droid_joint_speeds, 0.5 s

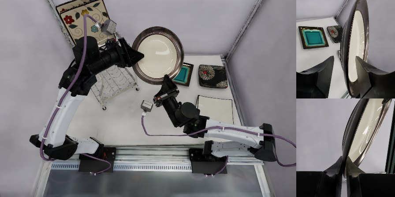R joints 73 63 50 26 44 -101, 232 -44 421, 87 47 17, -16 -6 98, 5. L joints -31 75 105 -35 16 -31, 285 69 507, 69 -71 -12, -56 -64 53, 42. Camera -171 15 969, 49 1 -87, 2 -100 -1

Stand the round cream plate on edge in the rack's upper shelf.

[0.00, 0.00, -0.01, 0.00, 0.00, 0.00, 1.00, -0.05, 0.13, 0.07, 0.07, -0.06, 0.00, 1.00]
